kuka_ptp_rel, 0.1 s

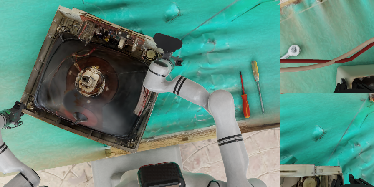R joints 84 101 -147 -48 -117 -82 264, 464 -173 120, 28 -36 -89, -47 -86 20, 23. L joints -25 -90 56 63 142 101 -218, 347 432 99, 18 -14 -97, 86 -46 23, 19. Camera 253 97 1449, 7 -9 -99, -15 -99 8

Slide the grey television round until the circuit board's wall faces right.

R: PTP_REL {A1 -0.02, A2 0.04, A3 0.15, A4 0.11, A5 -0.04, A6 0.11, A7 -0.07}
R: GRIP(17.4)
L: PTP_REL {A1 -1.47, A2 -0.03, A3 -0.81, A4 -1.86, A5 0.25, A6 -0.83, A7 1.13}
L: GRIP(17.3)
